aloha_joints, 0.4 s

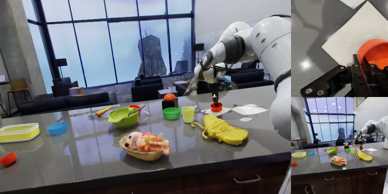R joints -38 48 -12 -72 1 123 -67, 516 -571 36, -6 -15 -99, -36 92 -12, 4. Camera 27 492 425, 73 -64 -25, -67 -73 -11
[-0.660, 0.833, -0.201, -1.253, 0.010, 2.154, -1.166, 0.05]

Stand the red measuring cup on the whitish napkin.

[-0.659, 0.835, -0.203, -1.248, -0.005, 2.147, -1.159, 0.00]
